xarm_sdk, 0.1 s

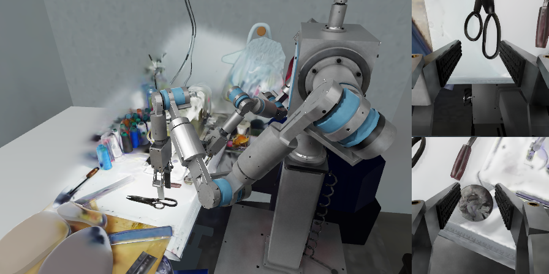R 438 48 48, 56 24 -79, 38 -93 -1, 45. L 474 227 83, 4 -3 -100, 0 -100 3, 49. Camera 123 890 754, 24 -82 -52, -96 -28 -1
right.set_servo_cartesian([437.6, 48.2, 48.1, -179.2, -37.8, 21.7])
right.set_gripper_position(414)
left.set_servo_cartesian([473.8, 227.4, 82.9, 178.4, -2.0, 0.3])
left.set_gripper_position(443)

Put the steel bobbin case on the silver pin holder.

right.set_servo_cartesian([437.6, 48.3, 48.1, -179.2, -37.8, 21.7])
right.set_gripper_position(422)
left.set_servo_cartesian([477.1, 226.9, 84.0, 178.4, -2.5, 0.1])
left.set_gripper_position(436)
